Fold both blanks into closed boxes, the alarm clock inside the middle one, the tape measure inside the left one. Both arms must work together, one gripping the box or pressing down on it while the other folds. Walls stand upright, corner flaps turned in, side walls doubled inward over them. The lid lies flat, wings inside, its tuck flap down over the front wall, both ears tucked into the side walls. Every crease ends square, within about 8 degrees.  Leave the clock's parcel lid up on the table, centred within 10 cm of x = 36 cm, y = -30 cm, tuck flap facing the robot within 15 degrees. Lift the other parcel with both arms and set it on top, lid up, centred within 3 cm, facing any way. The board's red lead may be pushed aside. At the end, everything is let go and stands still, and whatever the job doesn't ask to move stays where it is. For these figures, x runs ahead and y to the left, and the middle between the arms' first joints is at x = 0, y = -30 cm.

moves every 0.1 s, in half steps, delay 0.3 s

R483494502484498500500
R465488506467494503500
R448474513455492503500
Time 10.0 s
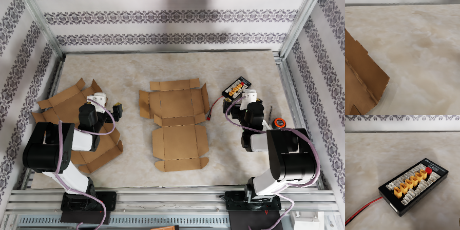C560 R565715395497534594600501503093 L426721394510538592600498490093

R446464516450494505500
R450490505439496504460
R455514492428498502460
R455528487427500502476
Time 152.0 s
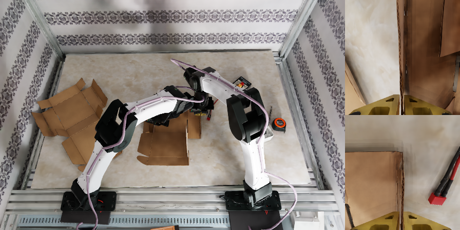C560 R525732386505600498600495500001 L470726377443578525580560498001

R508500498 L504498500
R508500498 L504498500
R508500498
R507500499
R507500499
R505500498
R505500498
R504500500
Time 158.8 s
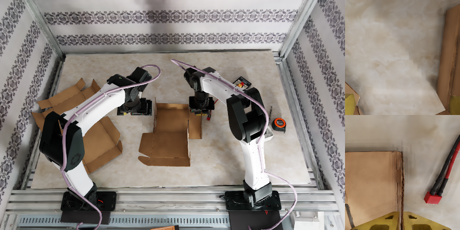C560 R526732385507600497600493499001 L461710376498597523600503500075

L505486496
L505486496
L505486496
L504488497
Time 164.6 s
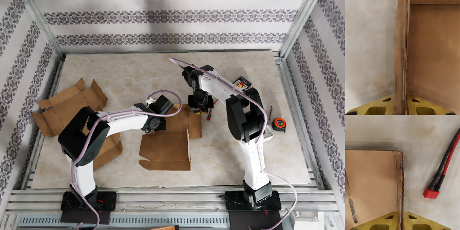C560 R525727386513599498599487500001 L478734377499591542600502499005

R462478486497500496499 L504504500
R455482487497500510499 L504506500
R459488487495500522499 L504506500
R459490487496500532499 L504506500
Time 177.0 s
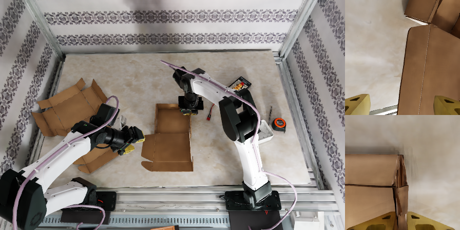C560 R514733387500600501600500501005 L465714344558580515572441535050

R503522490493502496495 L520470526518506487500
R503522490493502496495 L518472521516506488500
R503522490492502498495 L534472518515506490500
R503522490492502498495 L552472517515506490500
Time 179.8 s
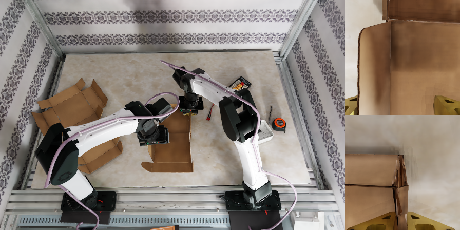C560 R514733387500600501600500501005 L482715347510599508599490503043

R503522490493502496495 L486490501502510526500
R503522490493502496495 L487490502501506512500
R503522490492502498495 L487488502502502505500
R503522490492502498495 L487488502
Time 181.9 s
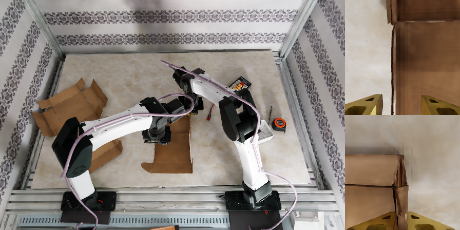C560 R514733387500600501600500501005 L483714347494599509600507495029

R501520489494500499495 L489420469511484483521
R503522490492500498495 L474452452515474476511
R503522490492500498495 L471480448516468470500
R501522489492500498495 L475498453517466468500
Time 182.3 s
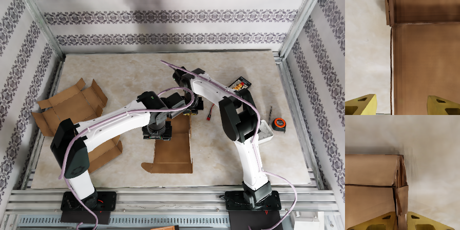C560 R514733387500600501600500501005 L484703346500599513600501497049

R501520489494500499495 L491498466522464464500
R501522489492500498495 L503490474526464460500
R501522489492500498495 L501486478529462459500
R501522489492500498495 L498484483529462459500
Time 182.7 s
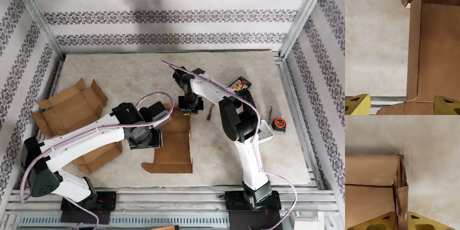C560 R514733387500600501600500501005 L476698337509598518599490507049

R503522490494500499495 L495482484529460459500
R501520489494500499495 L494484486528460461500
R503522490492500498495 L494484486527460462500
R501520489494500499495 L500488500521466470500
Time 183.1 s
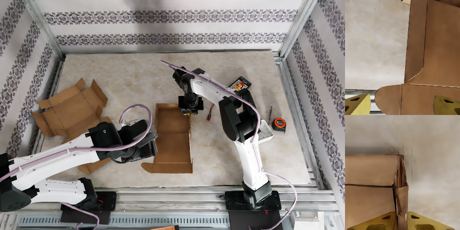C560 R514733387500600501600500501005 L473695328525591532593469518049

R501522489494500499495 L501490503520466472500
R501522489492500498495 L501490503519468474500
R501522489492500498495 L498492495518472475500
R503522490492500498495 L500490504516474479500
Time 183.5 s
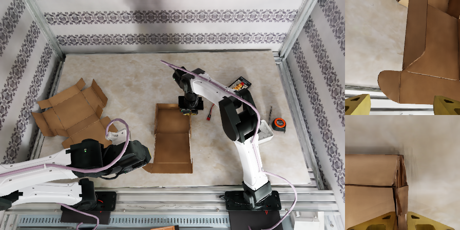C560 R514733387500600501600500501005 L470693323532585542587456523049

R503522490494500499495 L498494508514474482500
R501520489494500499495 L496500507512478486500
R503520490494500499495 L493502501511480488500
R501522489492500498495 L490500502513480489500
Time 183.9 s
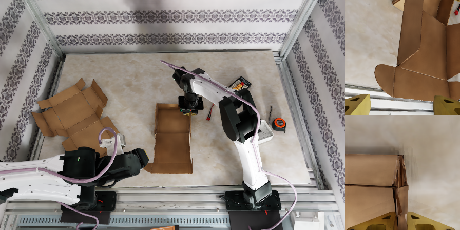C560 R514733387500600501600500501005 L470691320537579549580446527049

R501522489492500498495 L488500501512480490500
R501520489494500499495 L486504504513482493500
R503520490494500499495 L488506510511484497500
R503522490494500499495 L491506513510486498500
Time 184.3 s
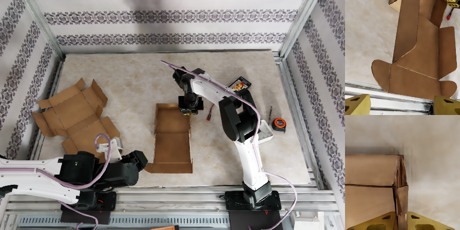C560 R514733387500600501600500501005 L470690318540575552575440529049

R501520489494500499495 L492506514507488499500
R501520489494500499495 L493508512507492499500
R503522490492500498495 L496508512506492501500
R501522489492500498495 L498506508506494501500
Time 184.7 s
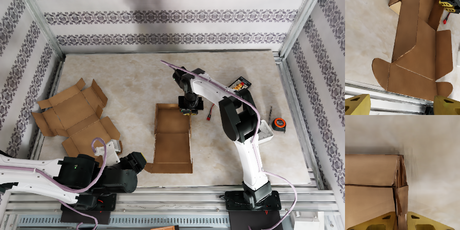C560 R514733387500600501600500501005 L469689317540573555572438531049

R503522490492500498495 L502500505504496500500
R503520490494500499495
R501520489494500499495 L502504501
R501522489492500498495 L502504501
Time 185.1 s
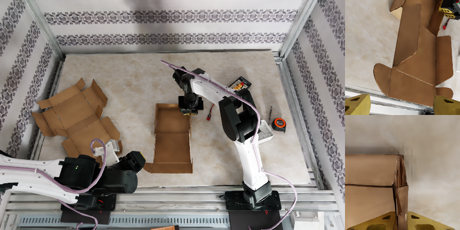C560 R514733387500600501600500501005 L468690319538572558570437532049

R501522489492500498495
R503520490494500499495
R501520489494500499495
R501522489494500499495
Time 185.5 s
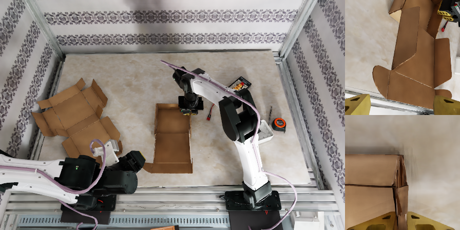C560 R514733387500600501600500501005 L468690319538571559570436532049

R503522490492500498495 L501526503497500501500
R503522490492500498495 L502550505494500499500
R501520489494500499495 L506568506491502500500
R501520489494500499495 L516566504488502493500
R503522490492500498495 L523562503484504487500
R501522489492500498495 L526566503483504484500
R501520489494500499495 L528542499487506486500
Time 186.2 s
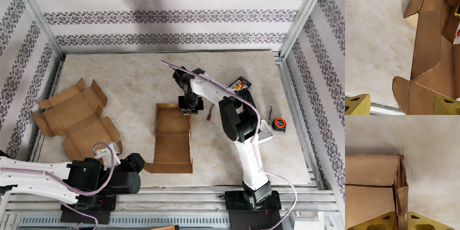C560 R514733387500600501600500501005 L466700321531574559574442534049

R501520489494500499495 L532506495492508485500
R503522490492500498495 L535478494497510485500
R503522490492500498495 L528478495498508487500
R501520489494500499495 L523480494499508488500
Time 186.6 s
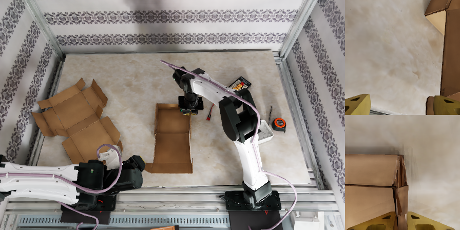C560 R514733387500600501600500501005 L465712322530578555573444539049

R501520489494500499495 L544478494498508487500
R503522490492500498495 L565476494498508487500
R503522490492500498495 L576478493497506489500
R501520489494500499495 L583476492498506487500
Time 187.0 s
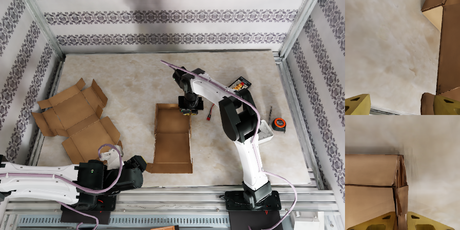C560 R514733387500600501600500501005 L466711322532577555572443539049

R501522489494500499495 L565472494497506485500
R501522489492500498495 L545468492499506481500
R501520489494500499495 L532468495498512495500
R503522490492500498495 L527470496497520510500
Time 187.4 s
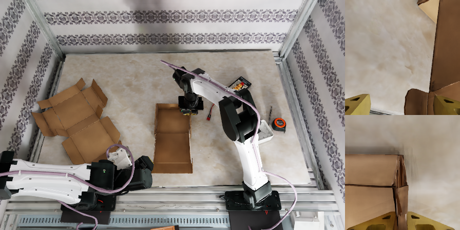C560 R514733387500600501600500501005 L472713322529578555575445538049

R503522490492500498495 L527470496497524519500
R501520489494500499495 L521478495496524525500
R501522489494500499495 L512486495494524528500
R503522490492500498495 L509488496494524528500
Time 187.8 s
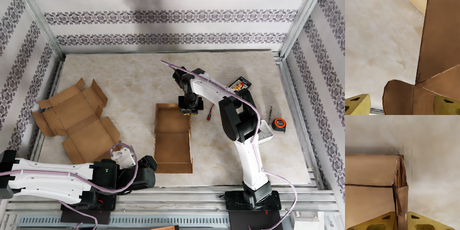C560 R514733387500600501600500501005 L476710322531578554577446534049

R503522490492500498495 L508486498496524529500
R501522489492500498495 L507486495496524529500
R501520489494500499495 L506486494496524529500
R501522489492500498495 L505488496494524528500
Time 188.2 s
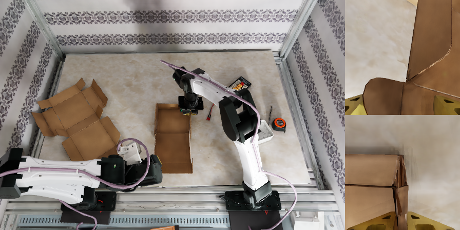C560 R514733387500600501600500501005 L477710322525582551585457529049

R503522490492500498495 L502490496494524528500
R503520490492500498495 L502492496495524531500
R503520490494500499495 L501492494495524531485
R501522489494500499495 L501490494495522531485
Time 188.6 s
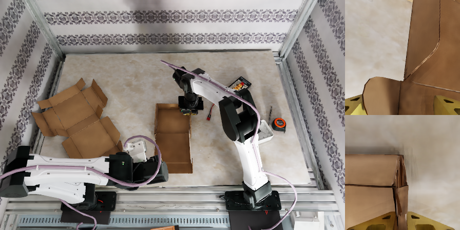C560 R514733387500600501600500501005 L478709322517585549593469520049

R501520489494500499495 L501490494493522530491
R503522490492500498495 L501490494493522530500
R503520490492500498495 L499492493493522530500
R503520490494500499495 L499492493495522531500
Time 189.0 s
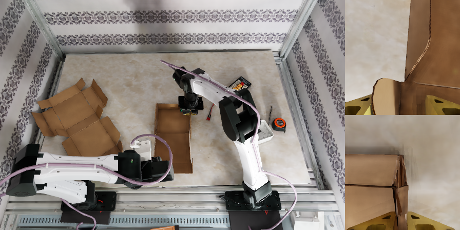C560 R514733387500600501600500501005 L479709322509587548598484512035

R501522489494500499495 L499492493494514520500
R503522490494500499495 L501492494494508508500
R501522489494500499495 L500490496495504502500
R501522489492500498495 L501490494496504500500
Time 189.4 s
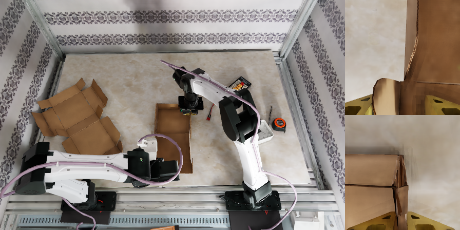C560 R514733387500600501600500501005 L480710322501588547600497503035

R503522490492500498495 L502490492496504500500
R503520490494500499495 L501490494496504500500
R501522489494500499495 L501490494496504500465
R501522489492500498495 L501490494496502500465
R501522489492500498495 L503490495496502500487
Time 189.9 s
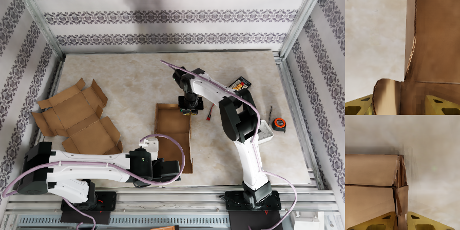C560 R514733387500600501600500501005 L480710322500588547600499502035

R503522490492500498495 L502492496
R503522490492500498495 L502496496
R501520489494500499495 L501498494
R501520489494500499495 L501500494
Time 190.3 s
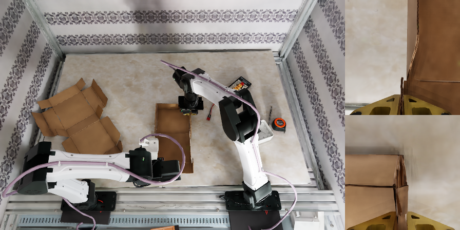C560 R514733387500600501600500501005 L479709322500589546600500501000

R503522490492500498495 L500500496
R503520490494500499495 L500482504485500499500
R503520490494500499495 L499462511471500498500
R501522489494500499495 L500450518464500499500
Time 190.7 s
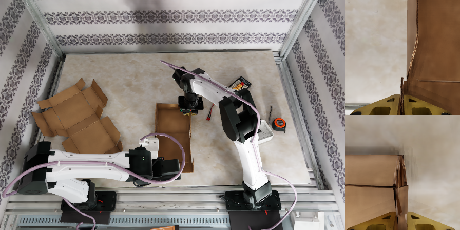C560 R514733387500600501600500501005 L480708322500589546600500501000

R501522489494502499495 L498450521466502500500
R501522489494502499495 L495458522467506503500
R503520490494502499495 L495466522466508504500
R501522489494502499495 L496490507475510509500
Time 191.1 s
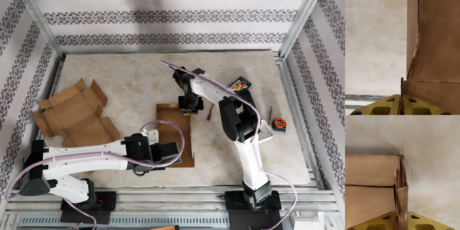C560 R514733387500600501600500502005 L480702326501594535600497504000

R501522489494502499495 L497508494485510510500
R501522489494502499495 L497518485492510511500
R503522490494502499495 L497516485494508508500
R503520490494502499495 L497516485494508508500
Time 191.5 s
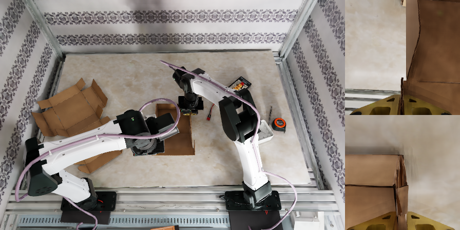C560 R514733387500600501600500502005 L480694332503597524600495505000

R503520490494502499495 L497516485494508508500
R503522490494502499495 L497516485494506508500
R503520490494502499495 L499514486494506508500
R503522490494502499495 L498512492494504506500
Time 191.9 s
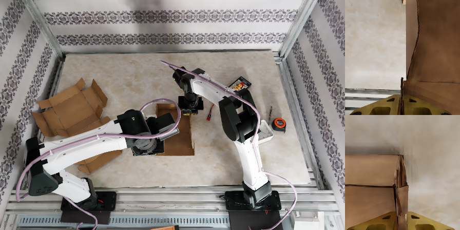C560 R514733387500600501600500501005 L480694332503597524600496504000

R503522490494500499495 L498508499
R503522490494500499495 L499504502
R503522490492502498495 L499504502
R503520490494502499495 L499504502
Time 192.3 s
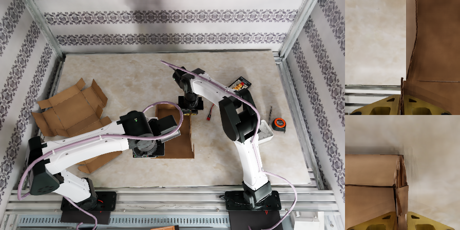C560 R514733387500600501600500501005 L480696330501598521600499501000

R503520490494500499495 L499504502
R503520490494500499495 L499504502
R503522490494502499495 L498502504
R503522490494502499495 L498502504
R503522490494500499495 L498502504
R503522490494500499495 L499502502
R503520490494500499495
R503522490492500498495
R503522490492500498495 L500500504
R503522490494502499495
R503520490494502499495 L501500503503498499536
R503520490494500499495 L501500503503500499536
R503522490494500499495 L501500503503498499523
R503520490494502499495 L502498505
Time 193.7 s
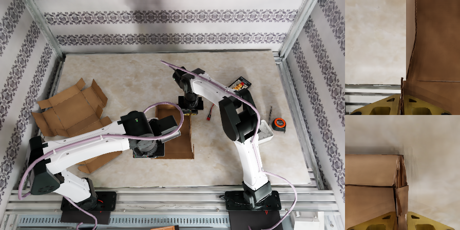C560 R514733387500600501600500501005 L480696329501598520600499501006

R503522490494502499495 L502498505
R503522490494500499495 L502498505
R503522490494500499495 L501468498506500492500
R503522490492500498495 L502440492510500485500
R503522490494500499495 L501424489512500482500
R503520490494502499495 L498412492520500467500
R503522490494500499495 L489414499525498457500
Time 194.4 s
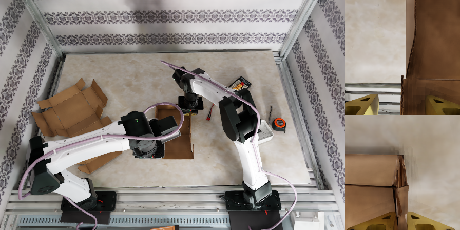C560 R514733387500600501600500501005 L479696328500598519600499500035

R503520490494502499495 L466438525519498456500
R503522490492500498495 L454466548512498456500
R503522490494500499495 L454486564506500460500
R497500496494490499495 L465490565503510461500
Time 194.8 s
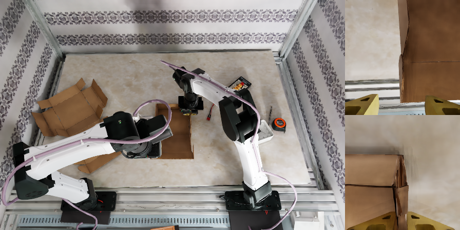C560 R514733387500600501600500501005 L478686326513596525599486499035

R493478501494480499495 L474486561504520459500
R490458506496472500495 L480482559507524458500
R486462504497462501495 L481482560507526458500
R488468498497458501495 L481482560509528457500
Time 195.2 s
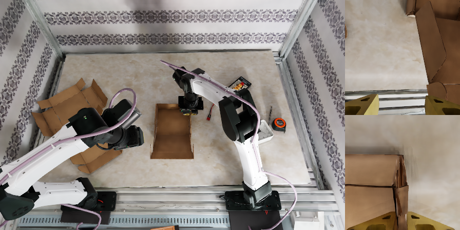C560 R514733387501600500600499502005 L463687338525593526595471510035

R489480494496456500495 L482482563509528457500
R487486495496454498495 L486486568512528456500
R486484497496452498495 L492490575513528455500
R485480499497452501495 L494486579515528456500
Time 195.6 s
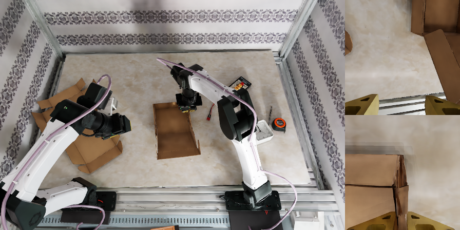C560 R512730389500600500599500515005 L454687346538590523590459512035

R484478500497452501495 L508490583517526455500
R485478499497452501495 L519490592520524454500
R484480496497456501495 L525482597525520454500
R483480493497456501495 L535484600525516457500
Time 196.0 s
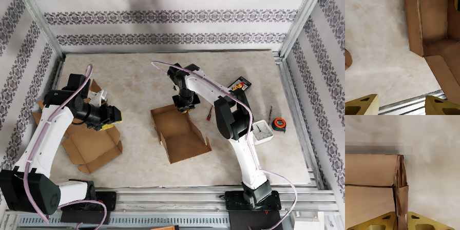C560 R509731389501600500594499534005 L447691356553583517583445512035

R481480492497456501495 L544486601524514459500
R482480495497456501495 L549490599523512460500
R481482492497456501495 L555492600523510462465
R480480491497454501495 L558492599521510461465
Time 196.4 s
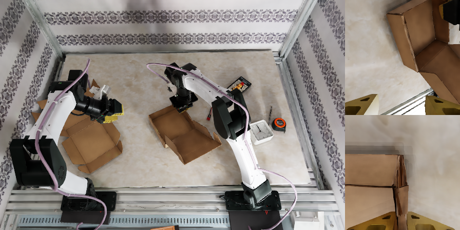C560 R507731390501600500586499551005 L449696367567573512572432511035

R481480490497456501495 L563490595519510460486
R479480489497456501495 L562492597517508459500
R479480489497456501495 L559492597515506458500
R479482489497456501495 L556490594515504460500
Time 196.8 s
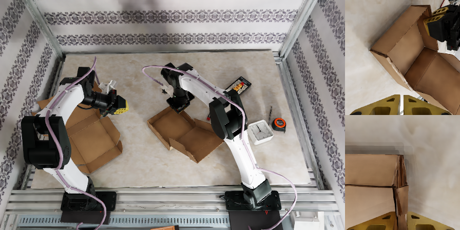C560 R503731390501600500573499568005 L455703379578562509562422508000

R480482487497456501495 L556490595515504460500
R479482484496456500495 L556490594515506460500
R481480485496456500495 L555490593515506460500
R477480483497456501495 L554494590513506459500
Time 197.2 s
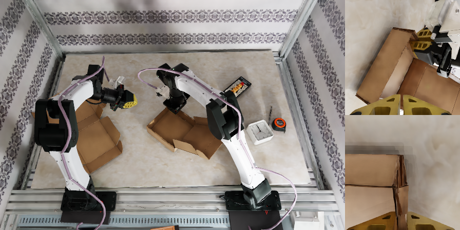C560 R500731389501600500561499579005 L460709389585553509552415509000

R479482480497454501495 L552494589512506461500
R480482478496456500495 L549490583513508464500
R475482480497452501495 L532478558516508474500
R471482478497448501495 L520466531517506484500
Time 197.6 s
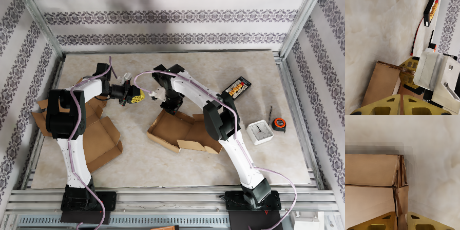C560 R496731388501600500546499589005 L466715401591541509540409510000

R470480471497444501495 L511458517517506489500
R470480468496440498495 L510460515515506490500
R469480465496438498495 L509460514515506490500
R471482466496438498495 L509460514515506490500
